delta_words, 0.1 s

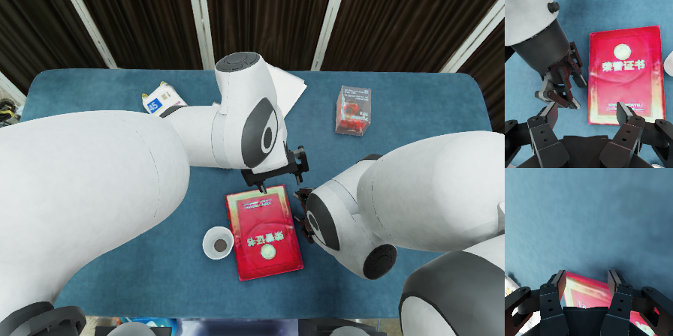R 130 838 215, -27 82 50, 7 54 -84, 50. L 71 710 234, 27 92 -29, -96 22 -20, 70. Camera 873, 1 93 36, 100 -1 0

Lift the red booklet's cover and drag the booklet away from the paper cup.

R right 0 open 1 L left 5 down 3 near 2 cw 2 open 1
